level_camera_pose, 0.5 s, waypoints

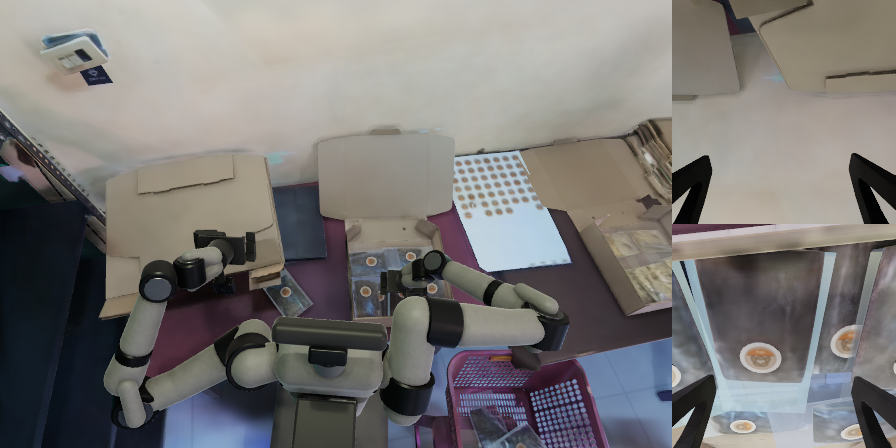R 203 1166 467, -2 99 10, -100 -2 5, 87. L -237 848 479, 8 61 79, -100 4 7, 89. Camera 1263, 1 86 52, 100 -1 0
R551792367498599510400498505087 L441712370508561579400504507089

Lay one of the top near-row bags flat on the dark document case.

R553794364497600507400496506088 L441712370508561579400504507090
